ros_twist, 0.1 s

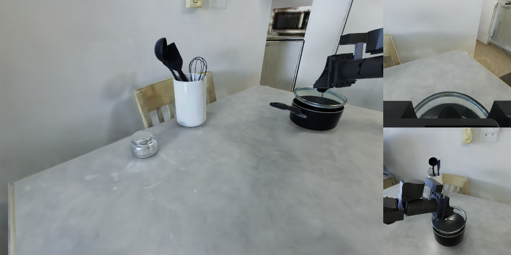R 569 -277 143, 86 -42 -31, -44 -90 -1, 32. Camera 377 489 360, 67 -56 -50, -66 -75 -4

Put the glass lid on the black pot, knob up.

twist: {linear: {x: 0.001, y: 0.002, z: -0.026}, angular: {x: 0.00, y: 0.00, z: 0.00}}
gripper: {position: 0.000}
